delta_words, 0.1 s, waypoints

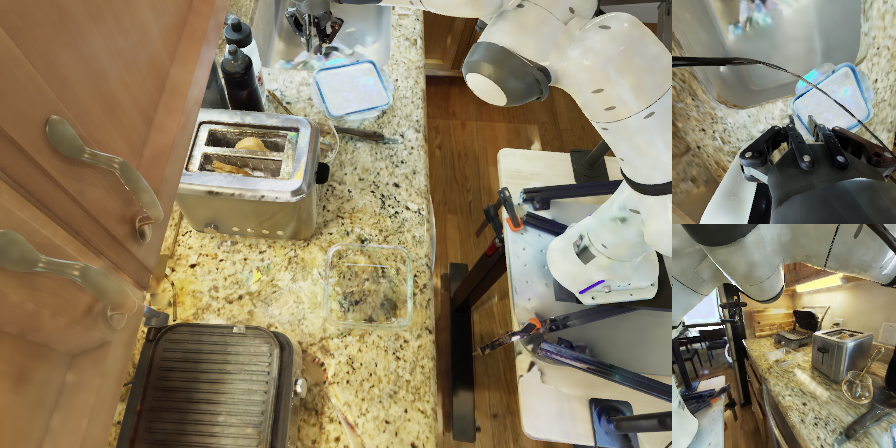R -46 731 859, 0 100 0, 94 0 -35, 29. Camera 828, 0 89 46, 100 0 0

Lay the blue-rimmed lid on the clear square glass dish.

R left 2 down 46 away 4 tipaway 0 open 1
